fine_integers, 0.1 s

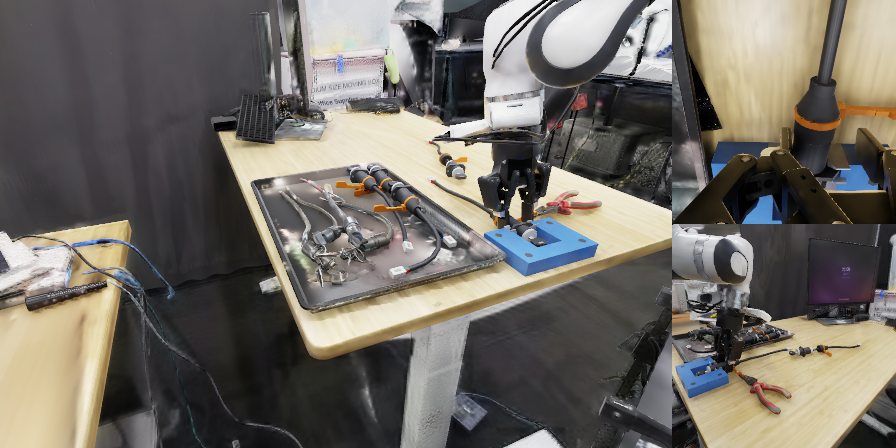R 434 -85 23, -22 5 -97, -33 -94 3, 51. Camera 206 534 346, 66 -58 -48, -67 -74 -3
43437,-8544,2253,-30676,5193,3613,5146

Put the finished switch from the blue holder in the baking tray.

44162,-7818,2256,-30350,5469,3241,5232
